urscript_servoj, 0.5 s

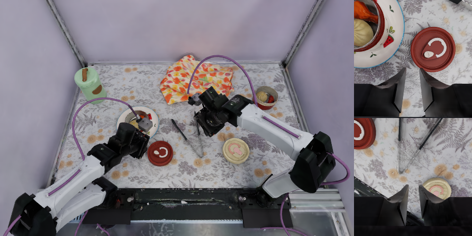R joints 42 85 71 -51 -1 0, 235 -90 157, 31 29 -91, 68 -74 0, 22. L joints -33 48 25 -23 2 0, 199 177 87, 57 -40 -71, -56 -83 2, 26. Camera -176 19 937, 52 2 -86, 0 -100 -2
servoj([0.7330, 1.4862, 1.2362, -0.8939, -0.0115, -0.0068]) # right
rq_move(191) # right
servoj([-0.5728, 0.8427, 0.4351, -0.3951, 0.0427, 0.0004]) # left
rq_move(178) # left

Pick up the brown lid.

rq_move(189) # right
servoj([-0.5745, 1.0595, 0.3991, -0.1457, 0.0364, -0.0018]) # left
